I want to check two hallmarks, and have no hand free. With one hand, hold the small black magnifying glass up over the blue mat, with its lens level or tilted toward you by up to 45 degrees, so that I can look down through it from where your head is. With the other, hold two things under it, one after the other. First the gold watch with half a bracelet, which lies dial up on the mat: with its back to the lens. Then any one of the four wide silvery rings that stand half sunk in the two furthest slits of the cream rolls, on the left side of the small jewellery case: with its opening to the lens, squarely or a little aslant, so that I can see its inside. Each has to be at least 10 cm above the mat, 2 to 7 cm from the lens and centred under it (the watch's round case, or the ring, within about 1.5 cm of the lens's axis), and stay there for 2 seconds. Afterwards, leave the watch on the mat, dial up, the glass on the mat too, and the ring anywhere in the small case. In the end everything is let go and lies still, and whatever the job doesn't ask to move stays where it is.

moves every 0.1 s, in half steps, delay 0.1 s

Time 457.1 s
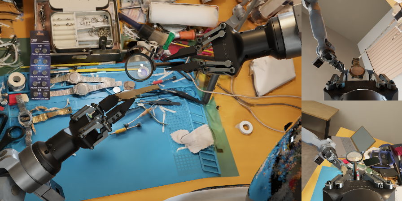C561 R536647345415552496478472594015e668648306 L525663338575459553475556579041e459684209

L501478518551490520490
L503480518550488524490
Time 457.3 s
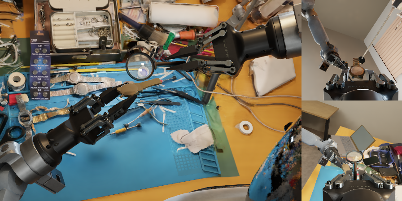C561 R536647345415552496478472594015e669647306 L525661340576455547468538587041e460687214

Re514470497 L503484518548484524490e497518542
Re516466497 L501484516544482524490e497512532
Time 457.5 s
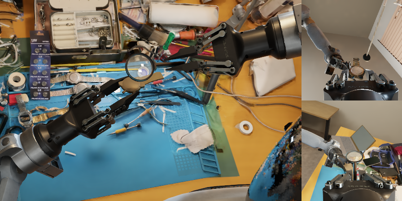C561 R535647344414552495478473594015e670645305 L525659341577454543460518590041e460689219

R504500502 L503490514540482525490
L499490514536482523490
